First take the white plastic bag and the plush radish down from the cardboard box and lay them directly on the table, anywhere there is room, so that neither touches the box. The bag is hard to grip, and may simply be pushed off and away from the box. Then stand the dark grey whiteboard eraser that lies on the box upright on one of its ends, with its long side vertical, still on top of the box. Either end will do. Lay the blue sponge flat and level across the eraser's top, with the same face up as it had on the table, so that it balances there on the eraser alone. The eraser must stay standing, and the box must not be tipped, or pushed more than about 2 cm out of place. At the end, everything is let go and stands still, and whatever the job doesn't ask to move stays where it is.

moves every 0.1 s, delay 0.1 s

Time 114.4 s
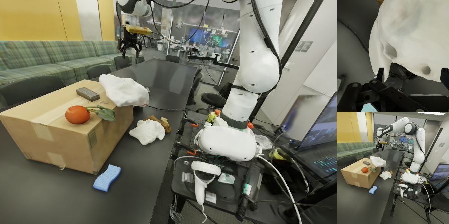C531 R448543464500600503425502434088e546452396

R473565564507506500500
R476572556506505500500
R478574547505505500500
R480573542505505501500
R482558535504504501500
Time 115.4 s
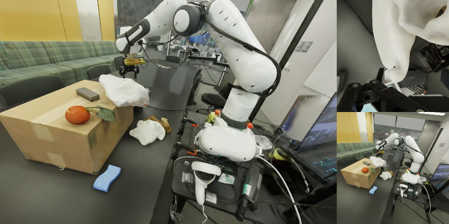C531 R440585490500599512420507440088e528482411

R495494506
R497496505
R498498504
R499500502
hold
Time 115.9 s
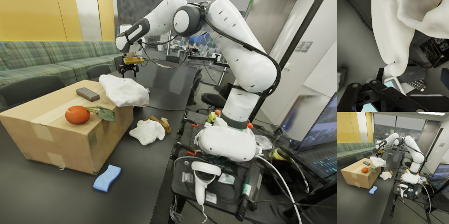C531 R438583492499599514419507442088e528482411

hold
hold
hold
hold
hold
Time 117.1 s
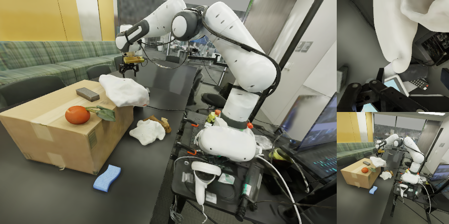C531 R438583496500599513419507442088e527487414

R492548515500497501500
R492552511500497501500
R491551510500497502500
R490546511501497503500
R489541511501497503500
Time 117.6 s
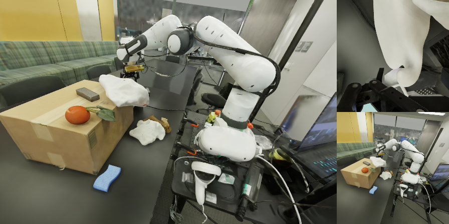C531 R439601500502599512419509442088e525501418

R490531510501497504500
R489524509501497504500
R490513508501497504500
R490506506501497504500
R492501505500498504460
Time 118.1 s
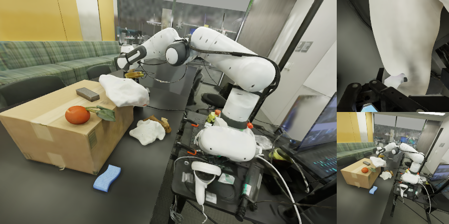C531 R438612502502599513419509442088e525513420

R493499504500498503460
R494500504500498503460
R495501503500498503460
R496502502500498502460
R497501502500498502460
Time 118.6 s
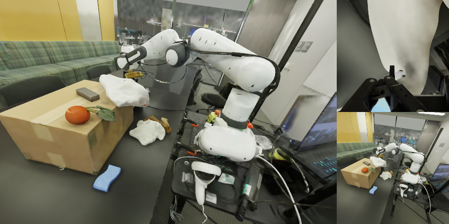C531 R437612503500599513420507441049e525514420

R498501501500499501460
R499500500500500500460
R499500500501500500460
R499500500501500500460
R502488502
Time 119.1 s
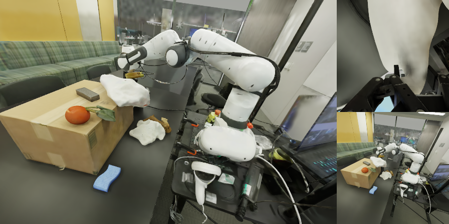C531 R436612503498599513420506440045e526514421

R505476503
R508466505
R511459505
R513468502
R515479498498501497490
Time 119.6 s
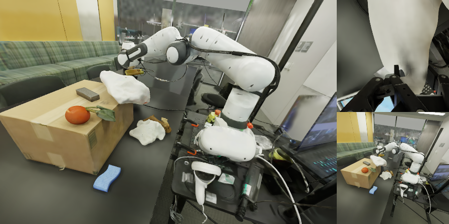C531 R434603507495599515420505440045e526511421

R515490494498501496490
R514496492498501496490
R513498492498500496490
R512497493498500496490
R511496493498500496490
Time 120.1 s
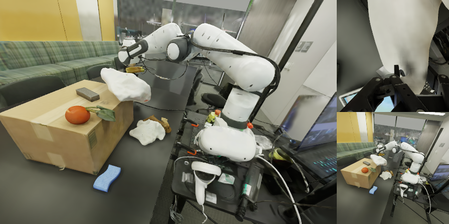C531 R435601507496599514420505440045e526507421

R510498493498500497490
R508502495
R506504497
R504505499
R501504501
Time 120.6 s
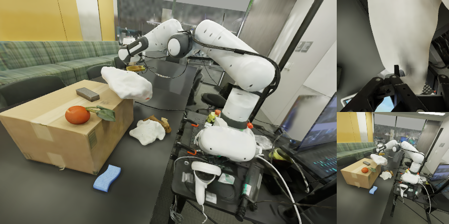C531 R438600504498599512420506440045e526504420

R499501503
R498500503
R498499503
R497500503
R497500502
R497500502
R497500502
R497500503
R498500503
R498501502
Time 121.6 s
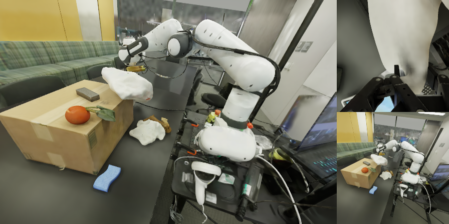C531 R438600505499599512420507440045e526504420

R499502501
R499503501
R499503501
R509501512501500499490
R520500522502500498490
R535497538503499498490
R547496550504498497490
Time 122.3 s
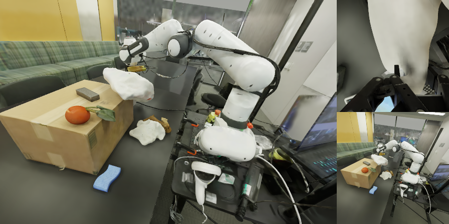C531 R441600508500599514421508440045e527504421

R556495556504498497490
R560495557504498496490
R560497554504497495490
R559498552505497494490
R555502549507496494490
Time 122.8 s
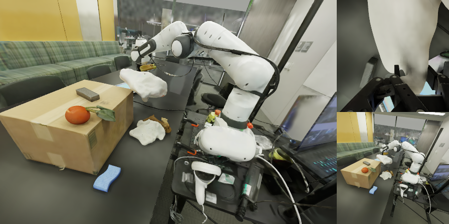C531 R461598531504598520423516439045e533504428

R552507547509496493490
R549512543510495492490
R546515541511495491490
R544519539513495490490
R543521539514494489490
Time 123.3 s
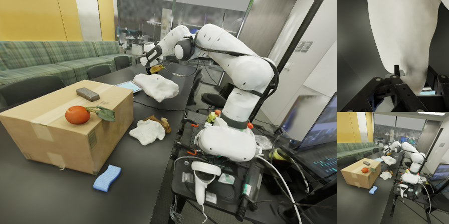C531 R482601551513593535429533438044e538508433

R543523538515494488490
R544525538516494488490
R542525537517494488490
R541525536518495488490
R532523528515496490490
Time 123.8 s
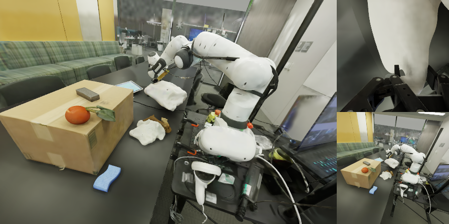C531 R498610566522581555442556441044e539517435

R523522522513498493490
R511520514509499496490
R504519509508500497490
R501512506505500499490
R501506505504501500490
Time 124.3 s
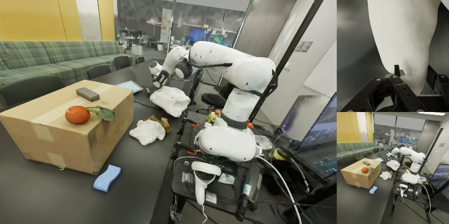C531 R504619570526573564450566445044e541526435

R502501505503501501490
R504497506503502501490
R505497505502502501490
R506498504502502501490
R506500503
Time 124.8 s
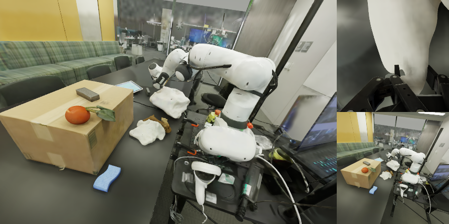C531 R503619571526572565450567446044e541528435

R505501502
R503501501
R502501501
hold
hold
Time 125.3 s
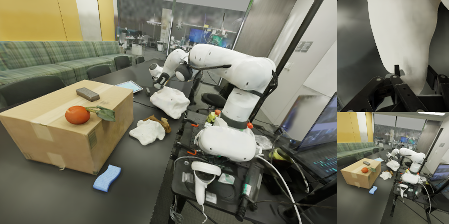C531 R504619572526571565449568447044e542529435

hold
hold
R499500499499500500540
R499500499499500500540
R499500499499500500540
R499500499499500500537
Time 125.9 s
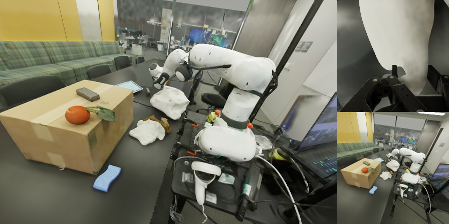C531 R504619572526571566449568447055e542529435

R499500499499500500529
R499500499499500500520
R496489489499500500511
R492478480
R489465466
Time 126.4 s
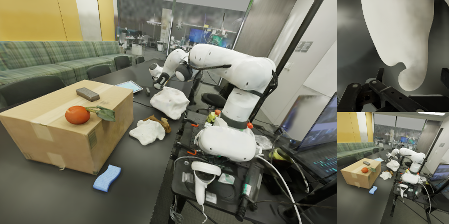C531 R503618571525571566449567447088e539525434

R488456454
R488454438497499498500
R491457425495497498500
R495463412492494497500e474403446
R498468402489492497500e485403444
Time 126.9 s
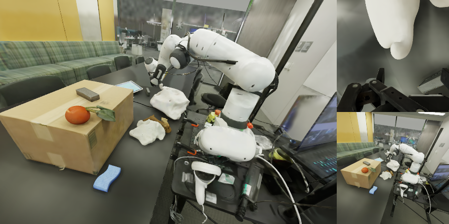C531 R491605556521571567454568442088e530506423

R499470396487490497500
R498472392486489498500
R496473390485487498500
R495473390485486498500
R495473391485486497500
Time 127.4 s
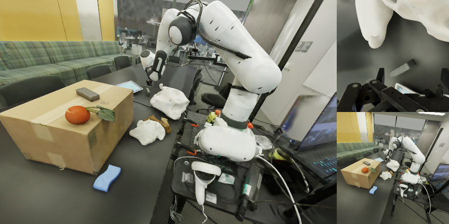C531 R483596527515577562466563430088e526483408

R496472393486485497500
R496472395486485497500
R498473397486486497500
R499473398486486496500
R499472400486486495500
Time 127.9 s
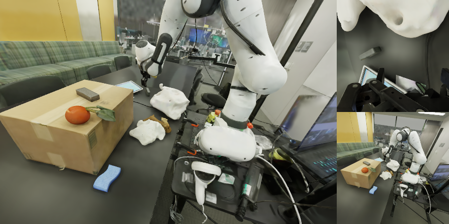C531 R472586490505585552485552416088e535461393

R499472401487486495500
R499472402487486495500
R499473403487486495500
R499475404487486495500
R499476405487486495500
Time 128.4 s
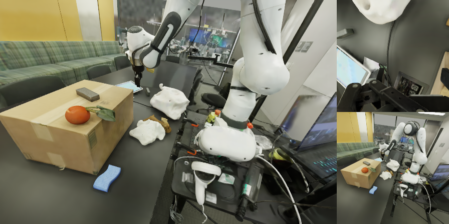C531 R463575456499591541505541409088e546449384

R498477405487486495500
R498478406486487495500
R498478407486487495500
R497479409487486495500
R496479410487486495500
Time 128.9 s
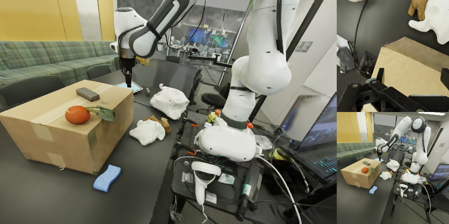C531 R455567425496596529523529407088e554443379

R495479411488486494500
R493478412488486494500
R490478413488486494500
R489479414488486494500
R488480415488486494500
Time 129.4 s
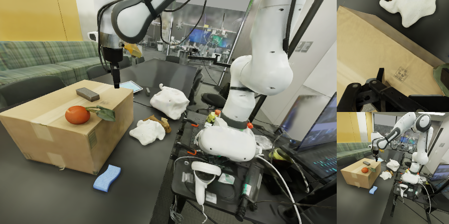C531 R448557392495599516542516411088e558441373

R487480415488486494500
R487495423489487494500
R487510431490488494500
R492529456493492495500
R497540477495496495500
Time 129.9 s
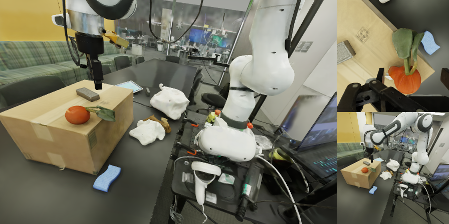C531 R441551360496600503559504419088e555443369

R500534492496499496500
R501523497497500498500
R501511498497501499500
R501505498497501499500
R502503498497501499500
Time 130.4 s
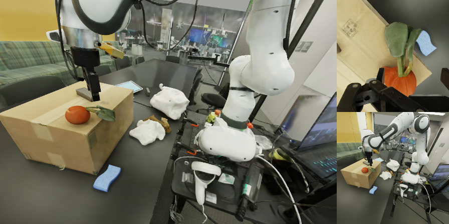C531 R440559359499600502560502420088e550445368

R503504498497501499500
R503505499
R503504500
R503504500
R503502500
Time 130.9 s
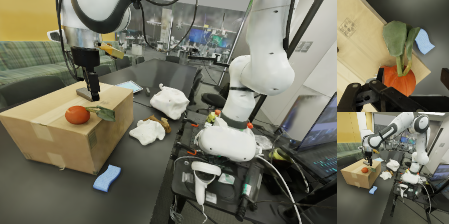C531 R440560358499600499560500420088e550445368

R502501499
R502500499
R502500499
R502500499
hold
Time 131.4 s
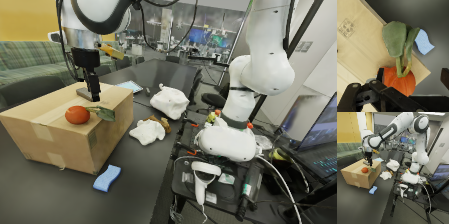C531 R441560358500600499560500420088e549446368

hold
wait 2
R498506507500499501500
R495513514500497501500
R496527513500497500500
R496540509
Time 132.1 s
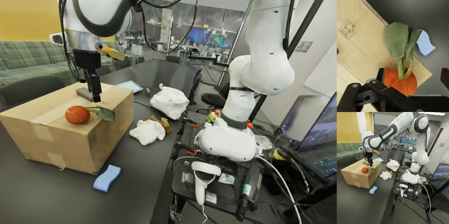C531 R441562361499600500561500421088e548446368

R496546504
R496546501
R496537501
R496528501
R496516501
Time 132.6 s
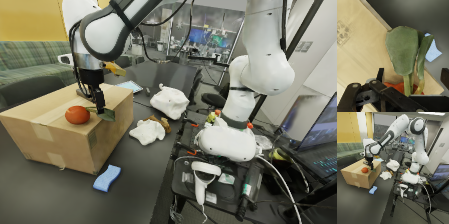C531 R441577362500600500562500421088e543450367

R496508500
R496503500499499500460
R496501500499499500460
R496502501499499500460
R496502501499500500460
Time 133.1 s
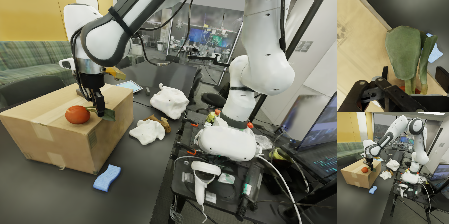C531 R441579362500600500562500421067e541451367

R496502500499500500460
R497501499500500500460
R497501498500500500460
R497501498500500500460
R497488499500500500460
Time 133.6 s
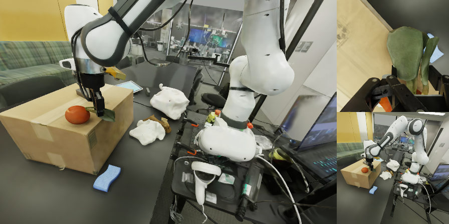C531 R440579362500600499562500421052e542451368

R498474500
R500462500
R504455501
R508462501
R510474502
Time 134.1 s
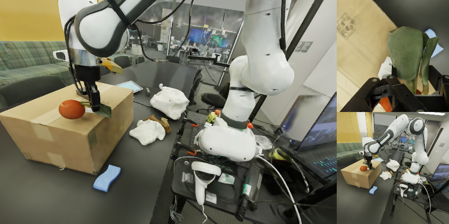C531 R437570361498600499562500422052e543450368

R511486502
R511493502
R511496502
R509495502
R507495502
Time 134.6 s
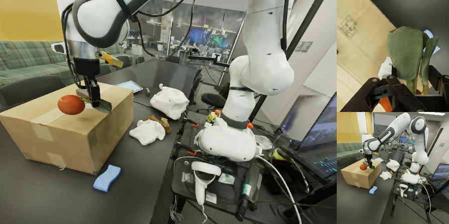C531 R439567361500600499562499421052e545448368

R505496501
R504498501
R503500501
R501501501
hold
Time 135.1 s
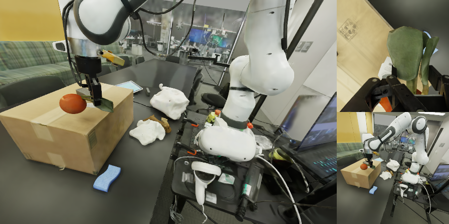C531 R440566362500600499562499421052e546447368

hold
hold
hold
hold
hold
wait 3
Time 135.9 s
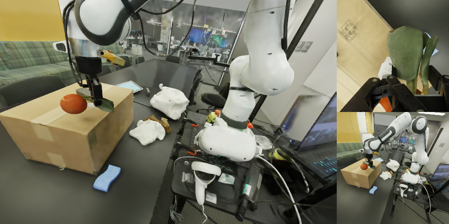C531 R440566362500600499562499422052e547447368

R514500502500503501490
R529501503500506501490
R555500507500511501490
R575498510500515501490
R588502512500518501490
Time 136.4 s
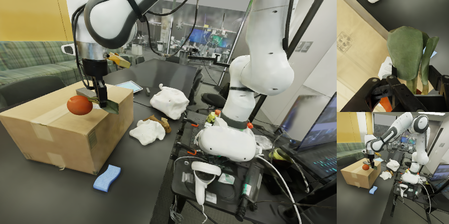C531 R450568363501600500554499416052e553444369

R595506513500521502490
R587527512500523502490
R576545510500524502490
R555565508500524502490
R537578506500524501490
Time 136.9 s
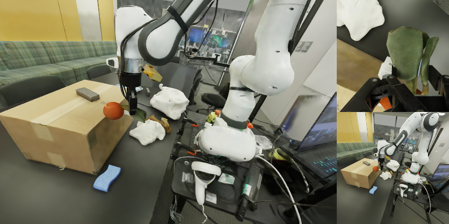C531 R479579365500600500528500404052e565439370

R519586505500522501490
R506593505500521500490
R498597505500521499490
R495600504500521499490
R491596504500518499490
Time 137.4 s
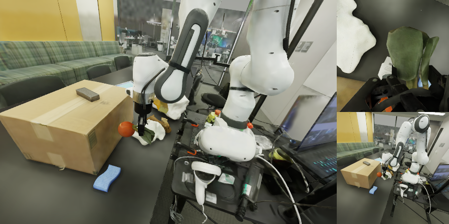C531 R486606366499600500505500400052e549447369

R489592502500515500490
R489582501500511500490
R489574501500507500490
R490558502500504500490
R490545503500503500490
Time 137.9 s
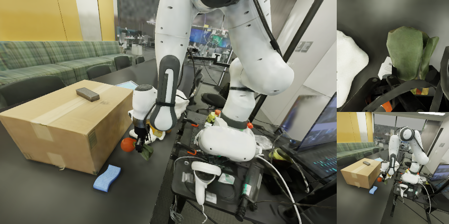C531 R486635366500600500491500400052e525467367

R491528503
R492516503
R493508503
R495505503
R496504504
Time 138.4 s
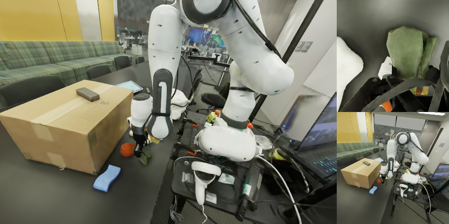C531 R485643366500600500490500400052e520475366

R498505503
R499504503
R499503502
R499502501
hold
